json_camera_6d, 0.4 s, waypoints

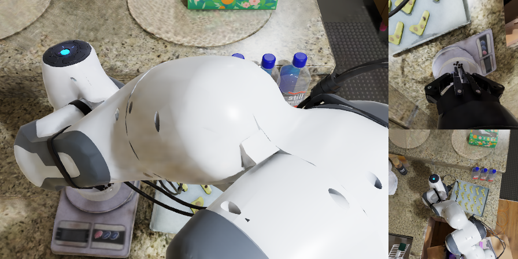R -193 104 869, -3 61 79, -47 69 -55, 13. Camera 812, 2 -60 -80
{"arm": {"position": [-0.193, 0.104, 0.869], "rotation": [0.884, 0.386, -0.264, -0.467, 0.690, -0.553], "gripper": 0.013}}

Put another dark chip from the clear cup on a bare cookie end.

{"arm": {"position": [-0.190, 0.107, 0.870], "rotation": [0.884, 0.386, -0.263, -0.466, 0.690, -0.554], "gripper": 0.013}}
